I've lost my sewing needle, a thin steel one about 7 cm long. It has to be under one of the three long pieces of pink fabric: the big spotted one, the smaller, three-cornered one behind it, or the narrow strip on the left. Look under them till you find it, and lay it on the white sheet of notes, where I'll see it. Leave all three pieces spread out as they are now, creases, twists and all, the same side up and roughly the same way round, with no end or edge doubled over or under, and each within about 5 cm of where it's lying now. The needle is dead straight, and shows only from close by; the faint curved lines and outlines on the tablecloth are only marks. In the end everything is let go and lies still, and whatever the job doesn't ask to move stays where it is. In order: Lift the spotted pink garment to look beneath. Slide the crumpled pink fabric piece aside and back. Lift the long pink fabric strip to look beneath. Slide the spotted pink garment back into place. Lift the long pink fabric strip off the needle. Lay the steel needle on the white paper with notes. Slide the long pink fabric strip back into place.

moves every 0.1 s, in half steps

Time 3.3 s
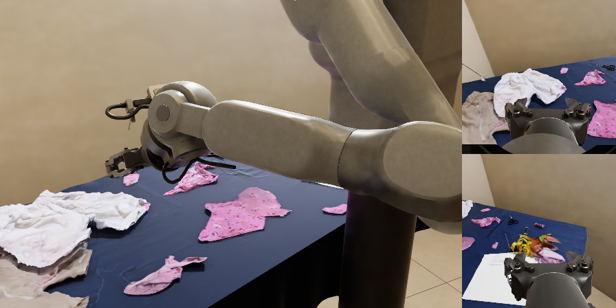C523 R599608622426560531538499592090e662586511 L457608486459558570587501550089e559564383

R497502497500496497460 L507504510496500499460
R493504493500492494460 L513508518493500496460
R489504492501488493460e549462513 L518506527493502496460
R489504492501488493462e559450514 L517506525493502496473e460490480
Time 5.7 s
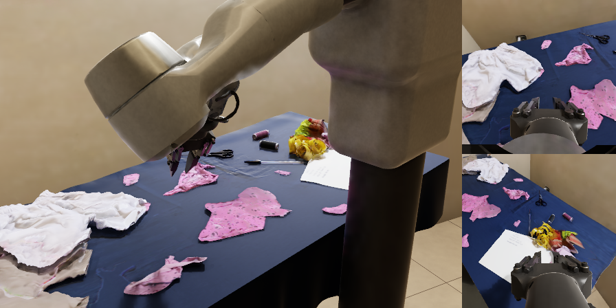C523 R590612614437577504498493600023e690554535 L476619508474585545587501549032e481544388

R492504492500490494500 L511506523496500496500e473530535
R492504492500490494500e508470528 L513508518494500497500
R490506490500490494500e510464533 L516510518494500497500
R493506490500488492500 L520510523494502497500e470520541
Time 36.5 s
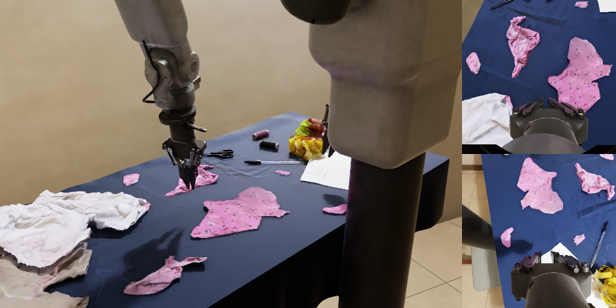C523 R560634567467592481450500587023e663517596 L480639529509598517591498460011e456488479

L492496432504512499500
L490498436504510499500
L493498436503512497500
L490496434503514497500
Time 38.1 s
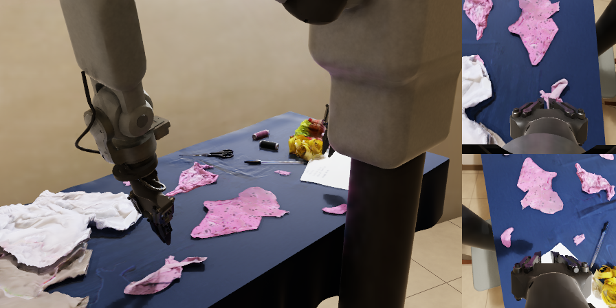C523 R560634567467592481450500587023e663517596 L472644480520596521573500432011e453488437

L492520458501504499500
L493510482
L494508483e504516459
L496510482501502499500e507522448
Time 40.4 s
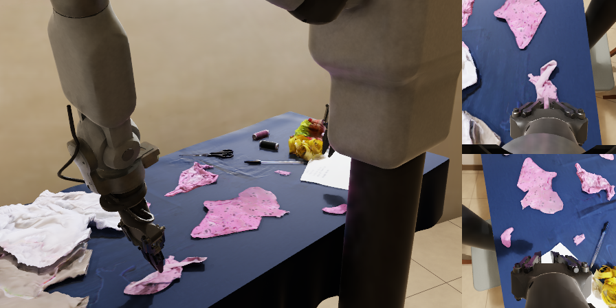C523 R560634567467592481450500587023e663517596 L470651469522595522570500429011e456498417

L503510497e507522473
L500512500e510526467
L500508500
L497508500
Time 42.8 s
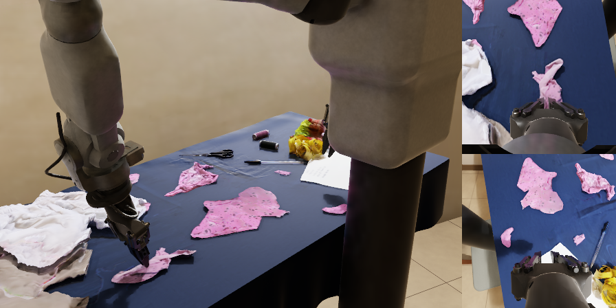C523 R560634567467592481450500587023e663517596 L461653478522595522570500429011e455507416

L493500507
L493500507
L490500510
L490500510
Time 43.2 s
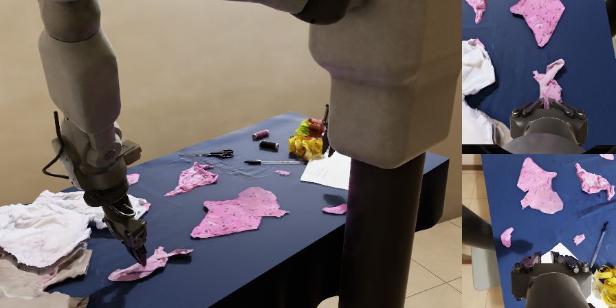C523 R560634567467592481450500587023e663517596 L460654479522595522570500429011e454507418

L492500508
L494502506
L497500503
L497500503
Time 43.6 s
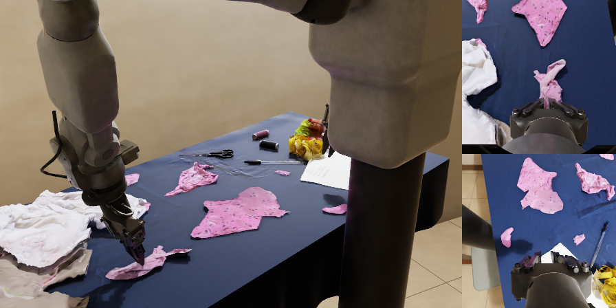C523 R560634567467592481450500587023e663517596 L459654480522595522570500429011e454507419

hold
hold
L500500500
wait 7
L508500492
L518500482
L524500476
L527500476
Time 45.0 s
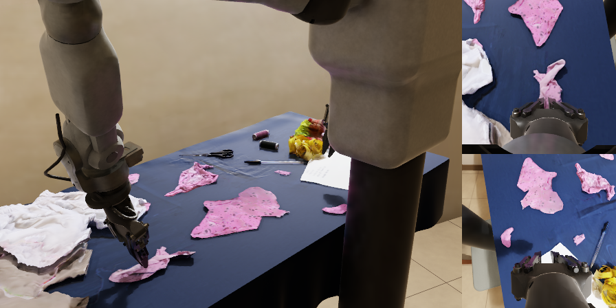C523 R560634567467592481450500587023e663517596 L462654477522595522570501429011e455507415

L527500476
L527500476
L523500477
L520502480
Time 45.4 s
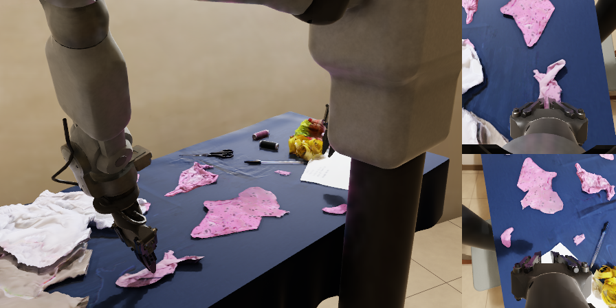C523 R560634567467592481450500587023e663517596 L466654473522595522570501429011e458508410

L517502483e517514469
L511500489e516514473
L511500492
L511500492
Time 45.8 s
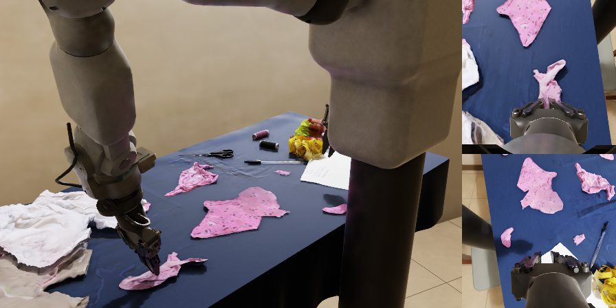C523 R560634567467592481450500587023e663517596 L468654471522595522570501429011e460510405

L513500490
L513500487e517514472
L513500487e521518467
L510500493
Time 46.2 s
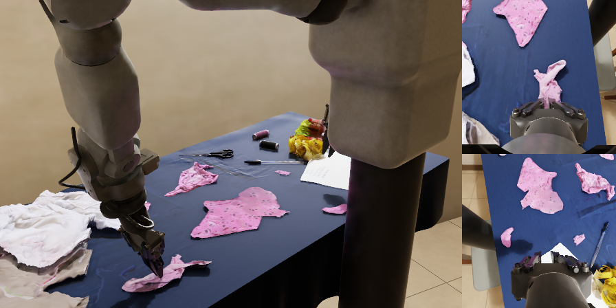C523 R560634567467592481450500587023e663517596 L469654469522595522570500429011e463512401

L506500497
hold
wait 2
L500500500
hold
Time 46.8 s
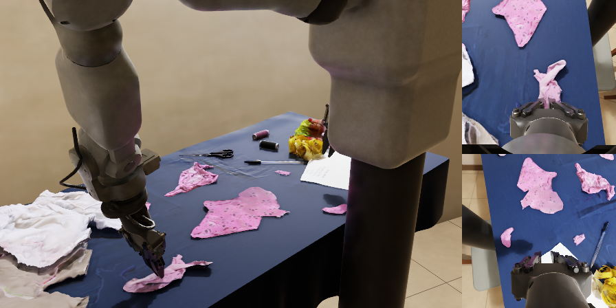C523 R560634567467592481450500587023e663517596 L470654469522595522570500429011e463512401

hold
hold
hold
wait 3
L500466500
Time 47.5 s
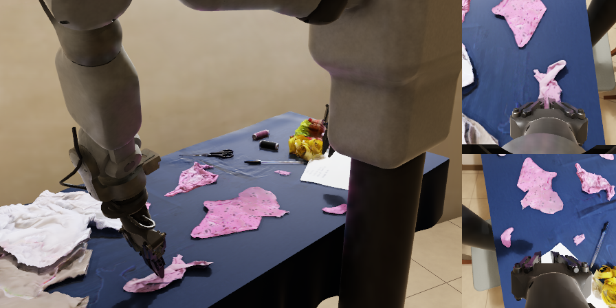C523 R560634567467592481450500587023e663517596 L470653469522595521570499429011e463510402

L501434501
L511430531501492501500e483406548
L520444540497486503500e483434545
L540472551496482501516
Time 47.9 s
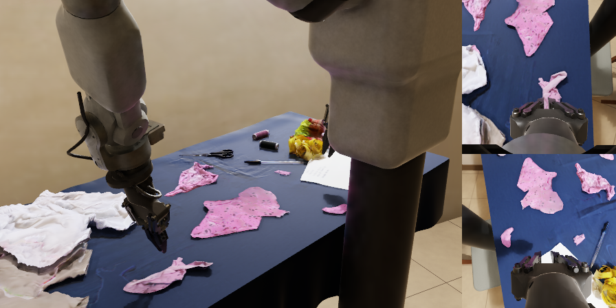C523 R560634567467592481450500587023e663517596 L472642474519596521576499436013e462500406

L542486565496480501516
L535492555499484501511
L534494554499484501500
L538498561496480501500
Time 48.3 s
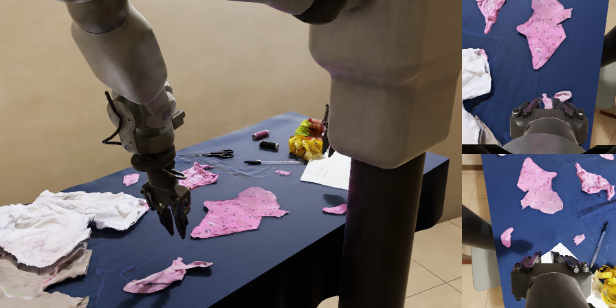C523 R560634567467592481450500587023e663517596 L478641485514597520586499448027e459506409

L538498558497484500500
L538500555497484500500
L537502559496480501500e462502592
L535500555496484501500e466496591
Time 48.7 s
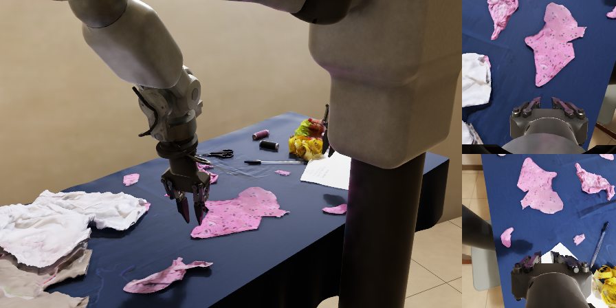C523 R560634567467592481450500587023e663517596 L485641497510598519592498462027e452508424

L534500551494486503500
L538500558494480503500
L535498555497484500500
L534500557497484500500e487504592
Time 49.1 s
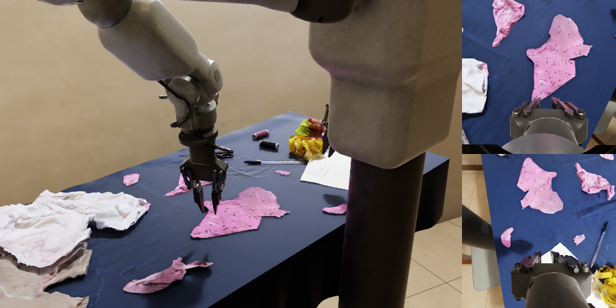C523 R560634567467592481450500587023e663517596 L492641507507598516597497475027e448511440

L531504559496478504500e490500612
L527502555496484504500
L528506554496484501500
L528510562497478503500
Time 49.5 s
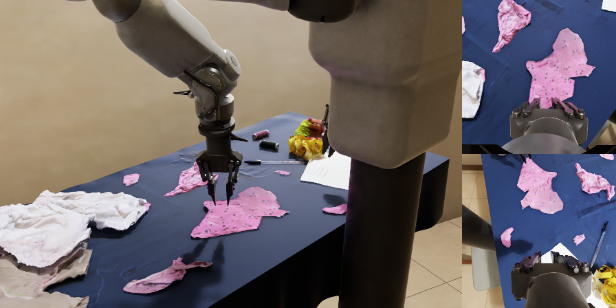C523 R560634567467592481450500587023e663517596 L498642518503599512599498490027e447513459

L525508554497484503500e513492598
L523514548499488501500e518486598
L514518545499488504500
L514520540497490503500
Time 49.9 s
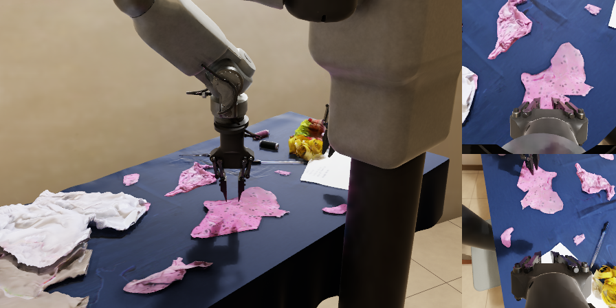C523 R560634567467592481450500587023e663517596 L504645528501599510600499500027e450513477

L511512525
L506510523500496503500e516492541
L507514521499494501500e517490545
L504512521500496503500
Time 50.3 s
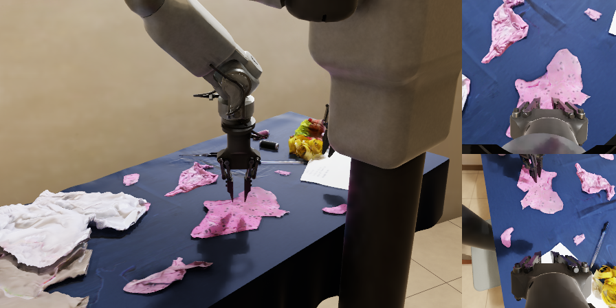C523 R560634567467592481450500587023e663517596 L506648532500600509600500503027e453514485

L500510517500494503500
L506508511
L503506514e510494521
L503506511500498500500e511492523
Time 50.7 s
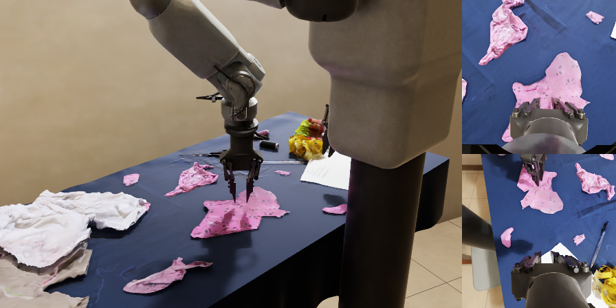C523 R560634567467592481450500587023e663517596 L508649534500600509600500506027e454515489

L499504510
L497504511500496503500
L500504508
L501502507
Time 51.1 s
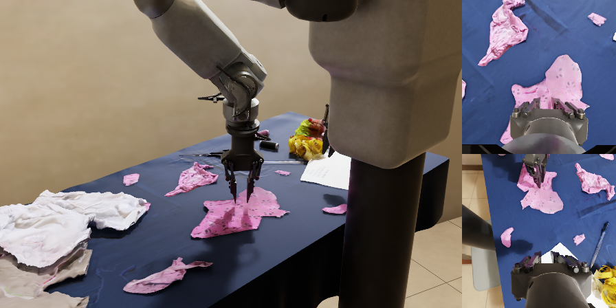C523 R560634567467592481450500587023e663517596 L508650536499600509600501507027e456515491

hold
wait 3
L499504501
L500510500
L500508500
